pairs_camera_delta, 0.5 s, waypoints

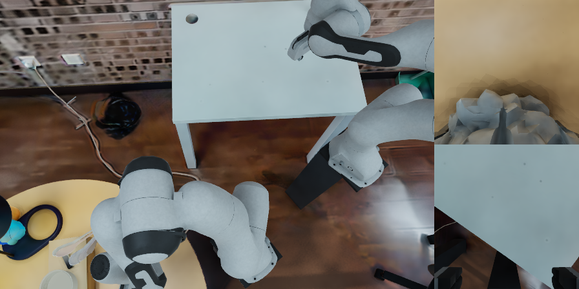R 315 -323 1173, 1 37 93, 78 -58 22, 78. L -266 449 1220, 22 37 90, 15 -93 34, 59. Camera 1293, 0 -35 -94

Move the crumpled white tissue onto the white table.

L: position x=+0 y=-15 z=-43 rotation rx=+0.0 ry=+0.2 rz=-0.1 grip=-3
